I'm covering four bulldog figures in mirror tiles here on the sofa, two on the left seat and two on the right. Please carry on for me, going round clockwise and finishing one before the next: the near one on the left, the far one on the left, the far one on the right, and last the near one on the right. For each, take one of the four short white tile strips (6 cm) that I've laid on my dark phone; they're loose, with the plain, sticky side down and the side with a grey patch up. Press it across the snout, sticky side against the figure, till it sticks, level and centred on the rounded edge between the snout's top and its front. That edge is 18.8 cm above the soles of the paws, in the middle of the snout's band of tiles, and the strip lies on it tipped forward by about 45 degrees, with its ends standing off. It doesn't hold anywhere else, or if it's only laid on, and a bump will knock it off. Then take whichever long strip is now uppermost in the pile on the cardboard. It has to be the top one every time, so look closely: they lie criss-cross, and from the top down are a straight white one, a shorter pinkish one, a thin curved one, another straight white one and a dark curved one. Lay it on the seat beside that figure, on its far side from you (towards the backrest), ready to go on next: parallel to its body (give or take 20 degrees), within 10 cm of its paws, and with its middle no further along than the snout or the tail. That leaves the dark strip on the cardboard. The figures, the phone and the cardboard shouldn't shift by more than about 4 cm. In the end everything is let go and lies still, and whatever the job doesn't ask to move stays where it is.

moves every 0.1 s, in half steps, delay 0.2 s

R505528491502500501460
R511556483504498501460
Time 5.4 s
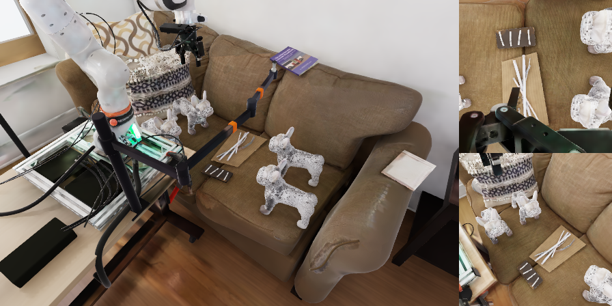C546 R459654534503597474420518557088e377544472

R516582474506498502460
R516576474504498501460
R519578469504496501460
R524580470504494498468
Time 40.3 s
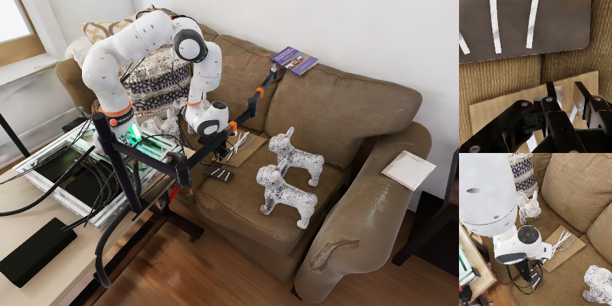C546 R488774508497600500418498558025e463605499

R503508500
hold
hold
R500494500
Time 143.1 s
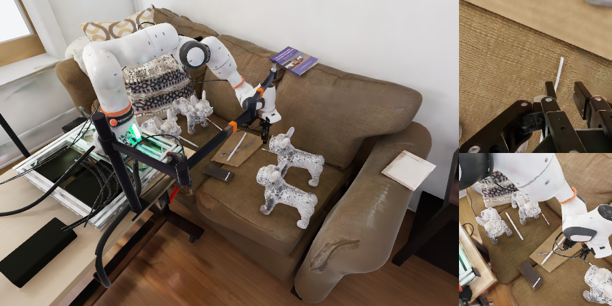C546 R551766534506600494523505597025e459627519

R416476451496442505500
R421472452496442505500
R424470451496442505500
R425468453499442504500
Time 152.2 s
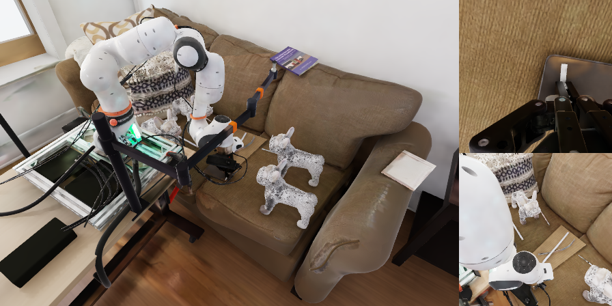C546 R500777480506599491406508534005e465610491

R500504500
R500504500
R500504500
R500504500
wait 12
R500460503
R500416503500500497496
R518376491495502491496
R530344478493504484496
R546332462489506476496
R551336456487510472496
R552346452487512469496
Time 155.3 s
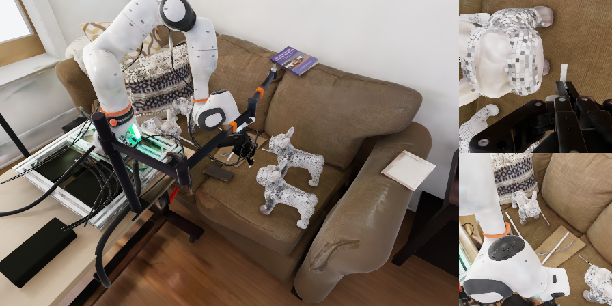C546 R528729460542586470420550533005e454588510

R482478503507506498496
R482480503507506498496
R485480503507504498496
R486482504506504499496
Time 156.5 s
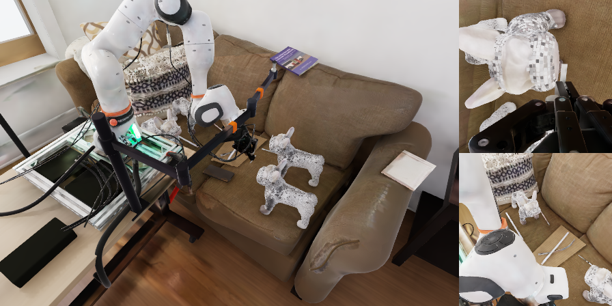C546 R528722459545584470424553537005e451584511

R504506498
R504504498
R506504499
R506502499
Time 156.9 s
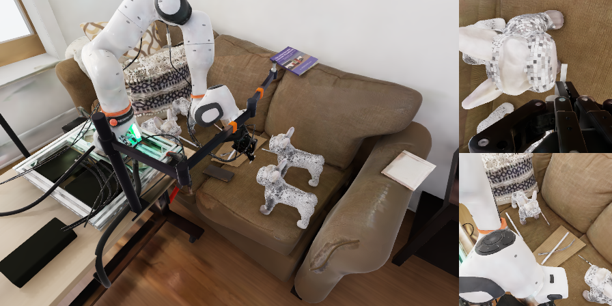C546 R527723459544585470423553536005e451584511

R507502501
R506502499
R504504501
R502504501
R500504500
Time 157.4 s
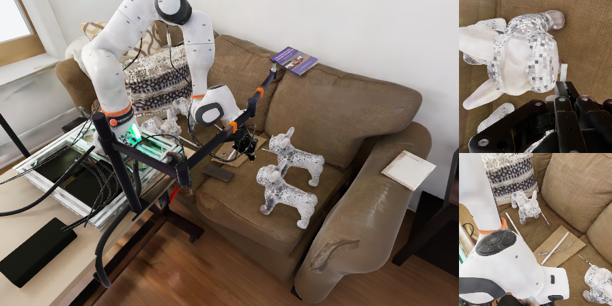C546 R528723459544585470423553536005e451584511

R500504500
hold
hold
hold
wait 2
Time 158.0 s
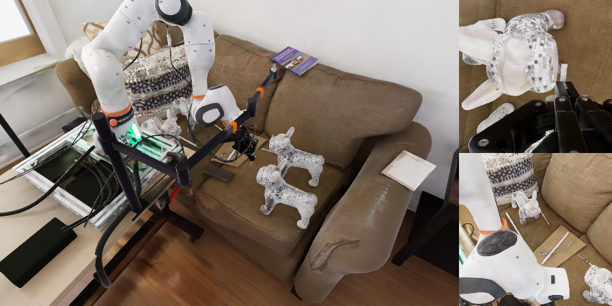C546 R528723459544585470423553536005e451584511

hold
R510506490497500497496
R518514484493498497496
R525518479490498497496
R526518477490500497496
R524514476491500495496
R522510479494502495496
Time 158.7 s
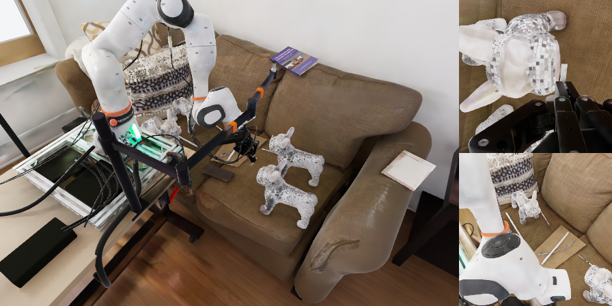C546 R530725458544584468423553535005e453587511

R519508479494502495496
R519506482495502496496
R514502486
R514502486
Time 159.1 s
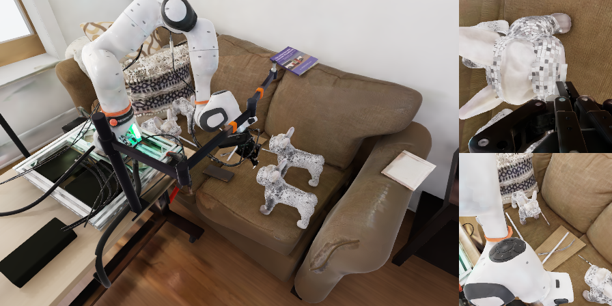C546 R532728456544583467423554533005e454591512

R513502487
R512502489
R508500491
R505498494
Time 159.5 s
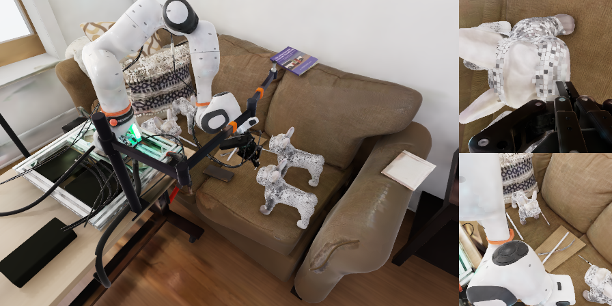C546 R533729455544583466423555533005e455593512

R504498495
R503498497
R503498497
R503498497
hold
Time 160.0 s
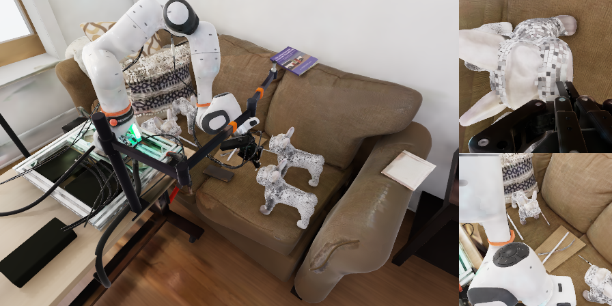C546 R534729454545583466423555533005e456594512

hold
hold
R499498504
R500498503
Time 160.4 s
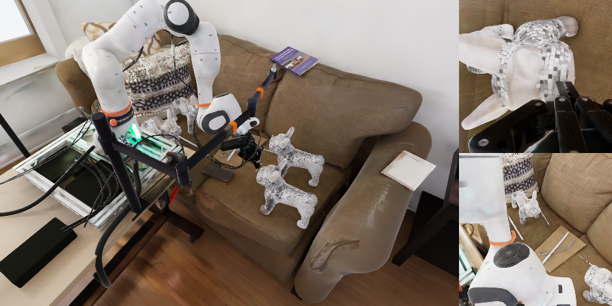C546 R534729454545582465424556534005e456594512

R499498502
hold
hold
hold
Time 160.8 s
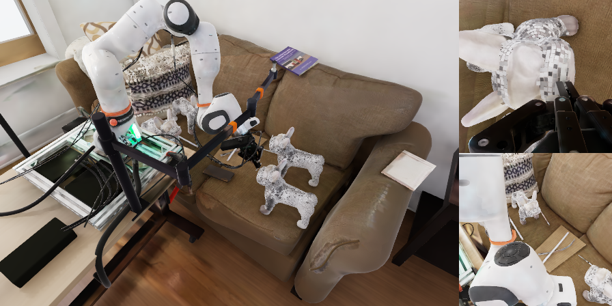C546 R534729454545582465424556533005e456594512

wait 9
R503500497
R504500495501498498496
R507506495
R508512493
R509516492
R511518493
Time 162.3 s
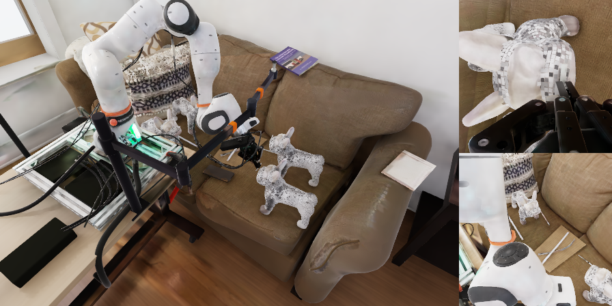C546 R534729454546582465424556533005e456594512

R512520494
R513522493
R512524492
R512526492
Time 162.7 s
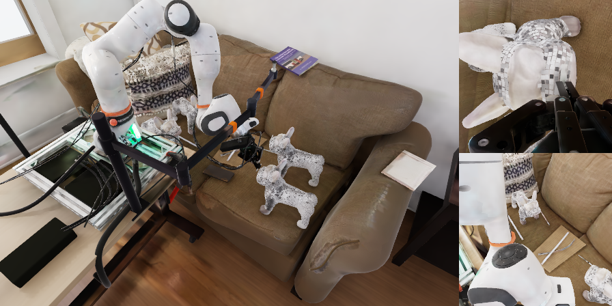C546 R535729453546582466424557532005e456595512

R509524492
R508522493
R508522493
R508522493
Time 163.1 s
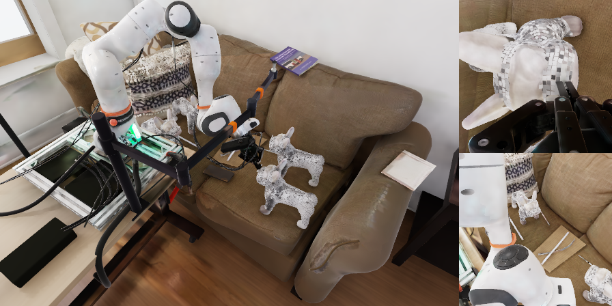C546 R535730453547581465424557532005e457596512

R508522493
R508522493
R505520494
R503518497
R501516498
R501516498
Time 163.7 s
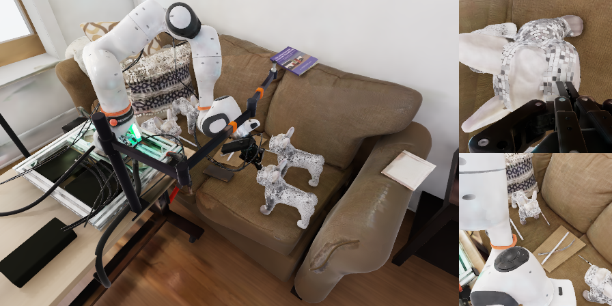C546 R536731453547581466424557532005e457597511

R500508500502500504519
R497500500502500504519
R495494503502500504519
R492486509503500503510
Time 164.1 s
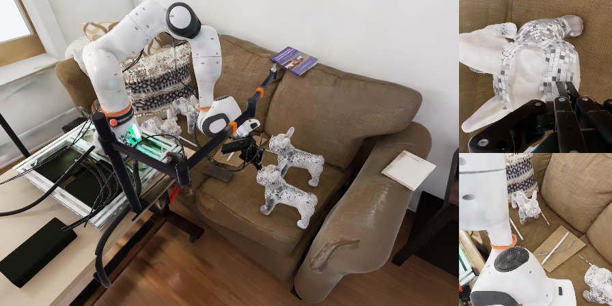C546 R536731452547582466424557533010e457597511

R482470522
R469454529
R460432553
R453416575
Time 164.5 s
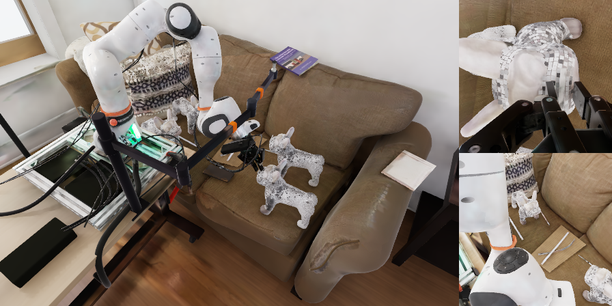C546 R535731452546582466424557533024e457596511

R459426567
R464444548
R468464523
R475476506
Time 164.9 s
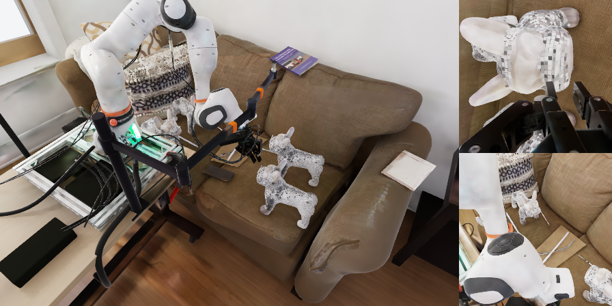C546 R533724460548581467424557531024e453590515

R480480499
R485480503
R488482506
R491484508
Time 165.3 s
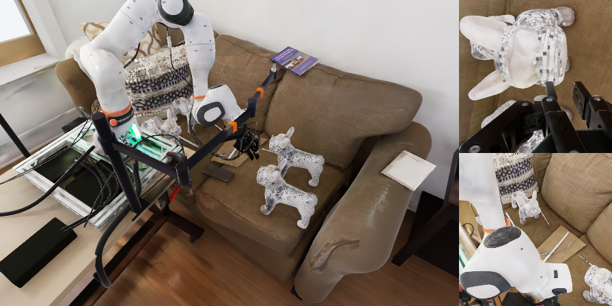C546 R531722460547582467424556532024e450587516

R494490508
R497496503
hold
R503504497
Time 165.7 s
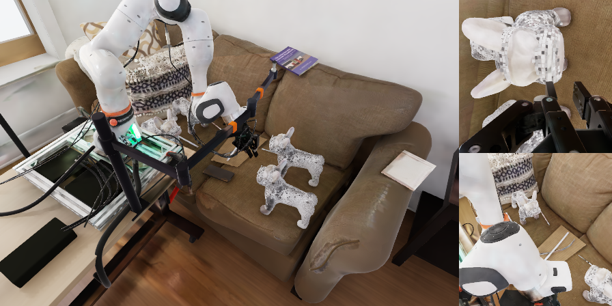C546 R529720462546583467424555534024e449584516

R504504495
R505504497
R505504497
R504504498
R504504498
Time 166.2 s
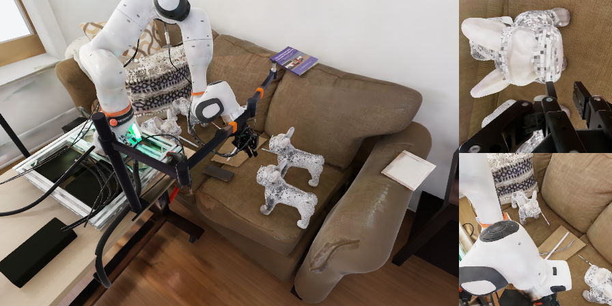C546 R529720462545583467424555534024e448584516

R504504498
R504504498
R504504498
R504504498
R506502499
R506500499
R506500499
R504500501
hold
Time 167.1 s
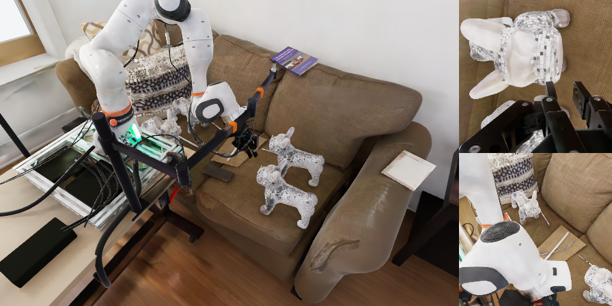C546 R529720461545583467424555533024e449584516

hold
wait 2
R496514527502500504507
R491528552504500511507
R487542577507500516505
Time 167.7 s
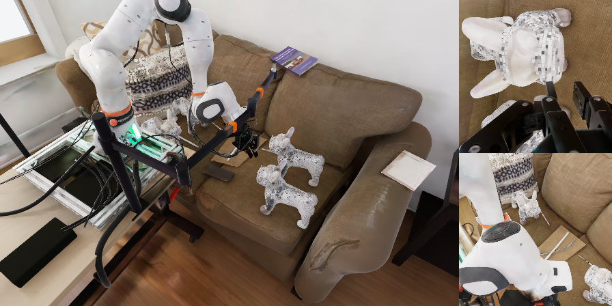C546 R529720461545583467424555533025e449585517

R485548593509500520500
R484548597509500520500
R482546596509502520500
R480542595511502522500
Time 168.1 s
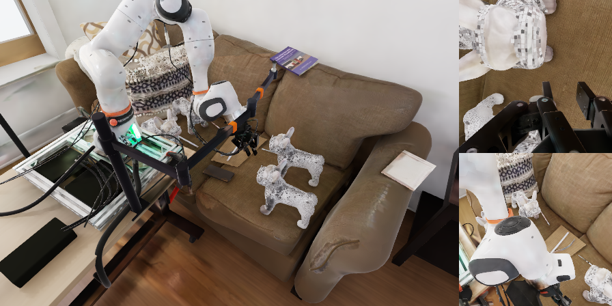C546 R528726471540586469420549533031e449585518

R482542593511502522500
R482540593511502522500
R483538589511502522500
R483538589511502522500
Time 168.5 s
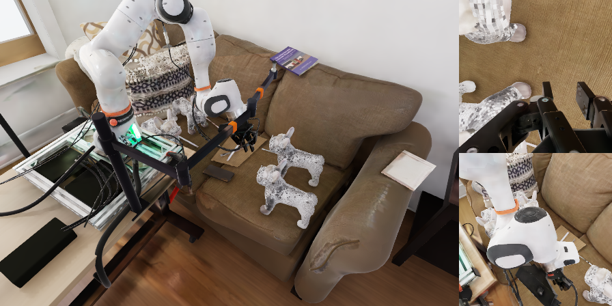C546 R526734485532591473415540535031e448586519

R483538589511502522500
R483540589511502522500
R484542587511502522500
R485542583509502520500
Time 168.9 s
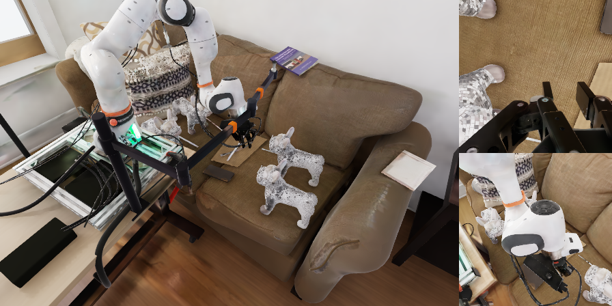C546 R524740498523595478412530536031e450587518

R490534561506502515500
R491532549504502514500
R491530544504502514500
R490528541504502514500
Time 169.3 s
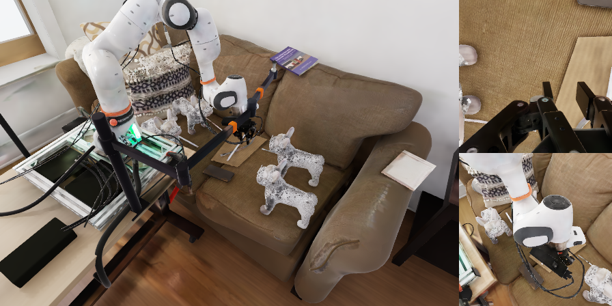C546 R522745509515597482409521537031e451589516

R491524537504502511500
R492520532502502510500
R492516527502502510500
R490514525501502508500
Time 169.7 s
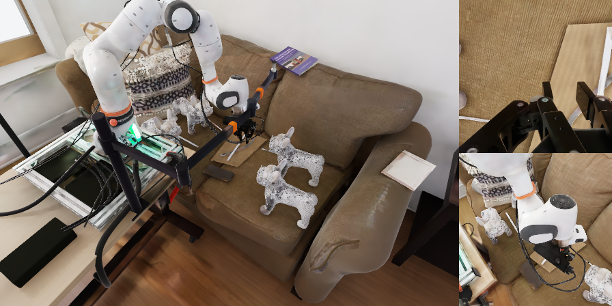C546 R521749515511598484409516537031e453591515

R491514524502502507500
R490514522502500507500
R489514520501500508500
R490510515501500508500
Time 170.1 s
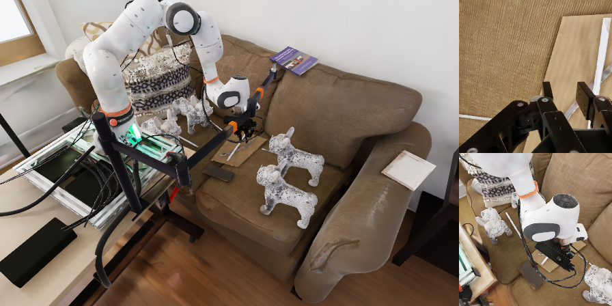C546 R521750518509599485408514538031e454592516

R492506509501500506500
R492504507
R492502504
R491502505
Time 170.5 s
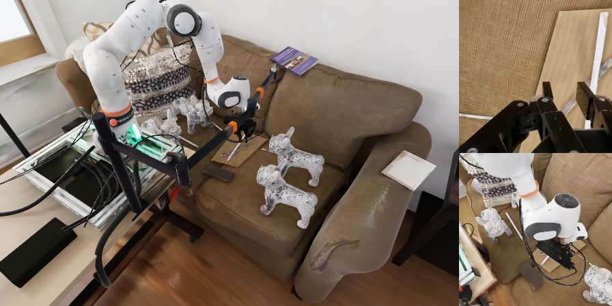C546 R521752520508599486408513538031e454593516

R492502507
R493502505
R496500502
hold
hold
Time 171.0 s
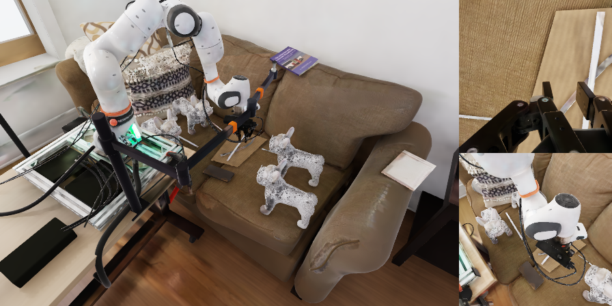C546 R520752520507599486408511538031e454593515

hold
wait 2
R481524498500500503500
R463546496
R463550496
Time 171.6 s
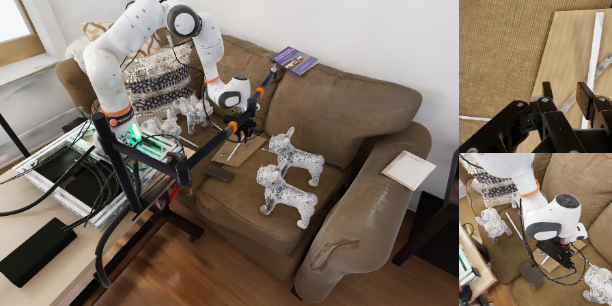C546 R520752520506599486408511538031e454594515

R455558495502502501500
R458558495
R460554496
R471538497
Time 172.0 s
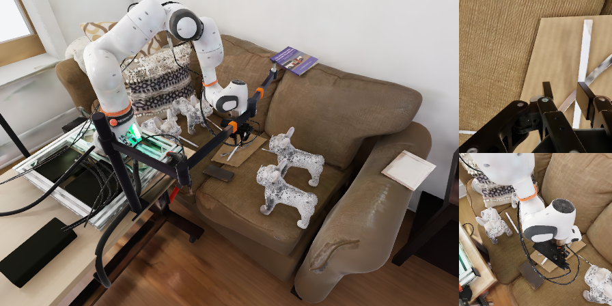C546 R514759520503599486408508537031e456597516

R474532497503502497500
R478526498
R480522499
R481520498503504497500
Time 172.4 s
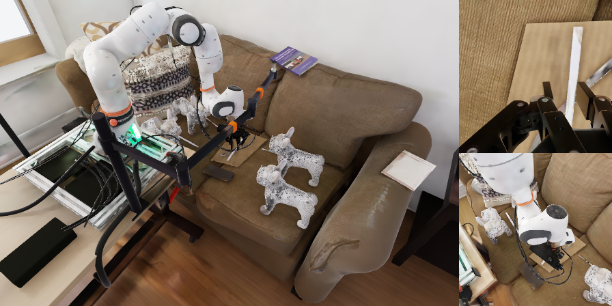C546 R510766519502599486407507537031e457602517

R483518499
R484516497503504497500
R486516499503504497500
R486516499503504497500
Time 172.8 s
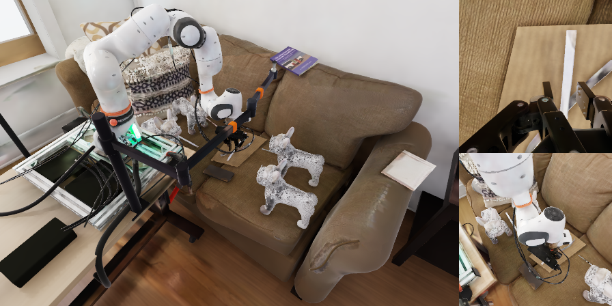C546 R507769519501599486407506537031e457604517

R488514498503504497500
R493510499501504496500
R496506499502504494500
R500502500502504494500
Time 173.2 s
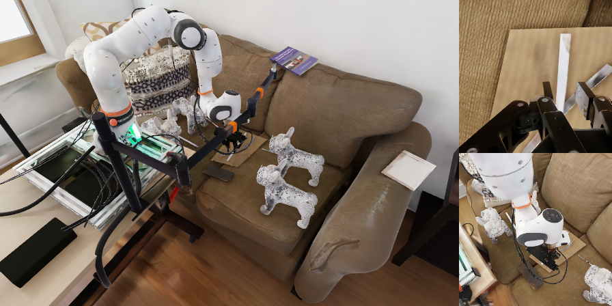C546 R505771518500599486407505537031e458605517

R500502500502504494500
R498500499501504496500
R498500499501504496500
hold
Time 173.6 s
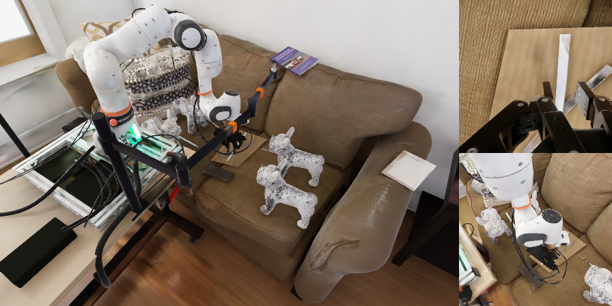C546 R505771519501599487407506537031e458606517

R496500499
R497500497
hold
hold
